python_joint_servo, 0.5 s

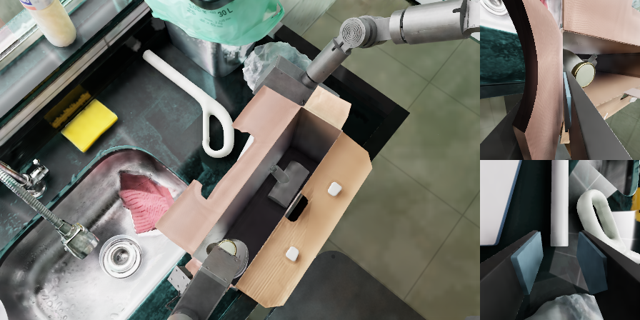R joints -17 65 145 45 -23 37 -129, 566 -249 53, 21 52 -83, 89 25 38, 36. L joints -143 -95 145 -102 -47 99 -86, 426 70 207, 16 -46 -87, 8 -88 48, 9. Camera 357 86 940, 21 -25 -94, -76 -65 0
right.servo_j([-0.295, 1.134, 2.539, 0.782, -0.393, 0.638, -2.247])
right.gripper.move(0.036)
left.servo_j([-2.488, -1.657, 2.532, -1.783, -0.820, 1.726, -1.498])
left.gripper.move(0.009)

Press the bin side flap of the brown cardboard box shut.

right.servo_j([-0.266, 1.059, 2.557, 0.828, -0.371, 0.698, -2.231])
right.gripper.move(0.030)
left.servo_j([-2.487, -1.655, 2.532, -1.785, -0.819, 1.726, -1.498])
left.gripper.move(0.003)
